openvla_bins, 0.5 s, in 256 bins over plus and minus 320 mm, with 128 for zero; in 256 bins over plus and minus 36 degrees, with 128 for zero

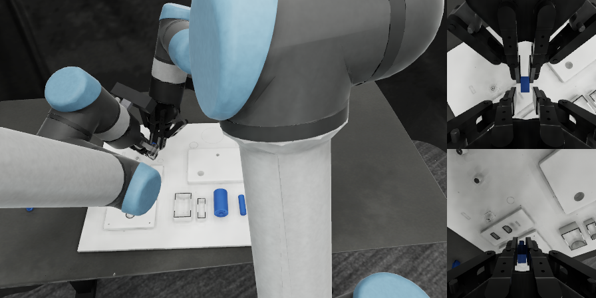R -154 -19 858, -24 87 43, 84 40 -36, 11. L -175 4 836, 23 35 91, 84 40 -36, 23. Camera 726, 0 -68 -74

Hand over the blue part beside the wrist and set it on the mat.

128 128 128 128 128 128 1 128 128 128 128 128 128 0
